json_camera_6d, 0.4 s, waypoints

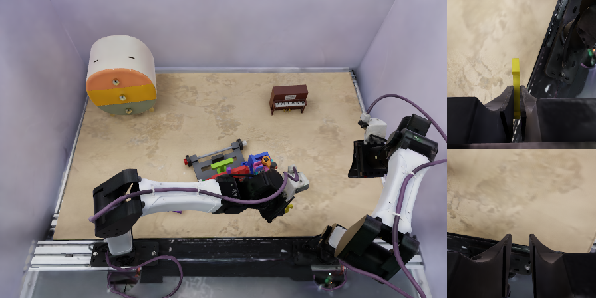R 383 67 862, -18 9 98, 98 -4 18, 22. L 168 178 864, 73 20 65, 38 68 -63, 7. Camera 966, 0 -49 -87
{"right": {"position": [0.383, 0.067, 0.862], "rotation": [-0.052, -0.995, 0.086, 0.982, -0.035, 0.185], "gripper": 0.022}, "left": {"position": [0.168, 0.178, 0.864], "rotation": [0.568, -0.707, -0.422, 0.377, 0.679, -0.630], "gripper": 0.007}}

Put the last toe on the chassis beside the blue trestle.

{"right": {"position": [0.384, 0.067, 0.862], "rotation": [-0.045, -0.995, 0.088, 0.982, -0.028, 0.187], "gripper": 0.021}, "left": {"position": [0.114, 0.135, 0.837], "rotation": [0.321, -0.939, -0.122, 0.871, 0.343, -0.353], "gripper": 0.000}}
